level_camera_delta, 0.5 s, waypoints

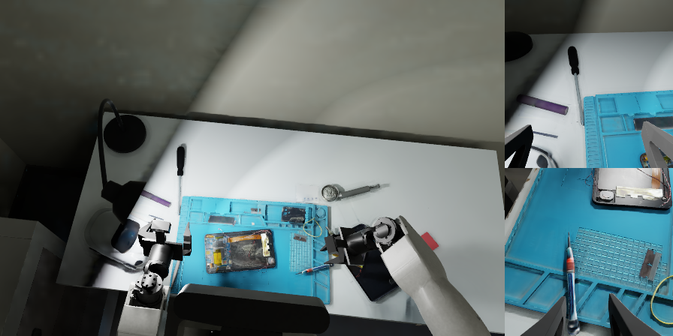R 226 1260 322, -65 75 -12, -19 -1 98, 34. L -200 1191 389, 12 40 91, 99 1 -13, 89. Camera 1326, 1 91 42, 100 -2 0

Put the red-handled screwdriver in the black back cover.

R513515484498497500501
